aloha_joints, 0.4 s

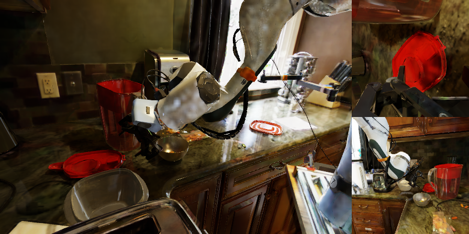R joints -8 16 23 -122 -104 155 19, 659 142 100, 72 -18 -67, -68 1 -74, 76. Camera 343 594 413, 31 -87 -37, -94 -35 4
[-0.145, 0.288, 0.397, -2.130, -1.817, 2.699, 0.339, 0.91]

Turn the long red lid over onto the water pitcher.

[-0.128, 0.397, 0.390, -2.039, -1.930, 2.661, 0.394, 0.92]
